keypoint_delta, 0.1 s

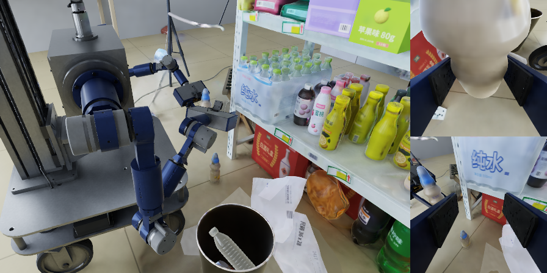R 77 517 913, 43 33 84, 89 0 -45, 55. L 2 645 1129, 53 48 -70, -81 3 -59, 55. Camera 998, 0 56 83, 100 0 0

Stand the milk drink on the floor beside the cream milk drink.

R500500500504500498496500502 L512556515551492531482494487
